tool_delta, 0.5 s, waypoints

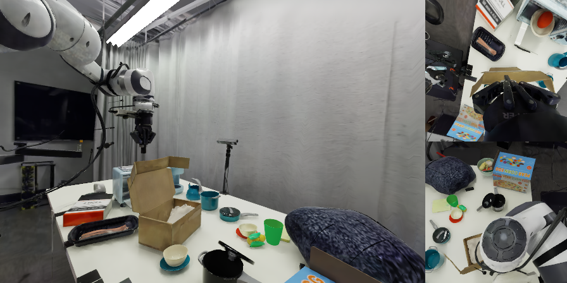R -302 85 761, 1 100 0, 41 0 91, 0. Camera 444, 0 4 100, 100 -4 0

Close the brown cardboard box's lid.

R497525553500500500501
